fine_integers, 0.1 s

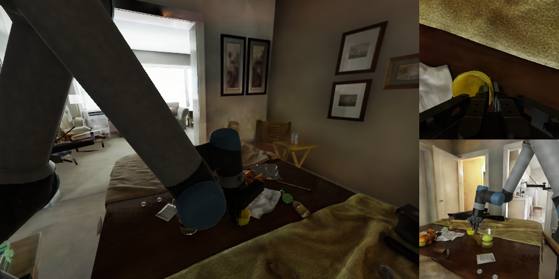R 536 -102 47, 21 0 -98, -98 3 -21, 5. Camera 191 -365 435, 63 72 -28, 75 -66 0
53567,-10228,4717,-20734,21393,-2274,544

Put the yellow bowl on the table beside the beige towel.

53571,-10250,3946,-20736,21395,-2272,10
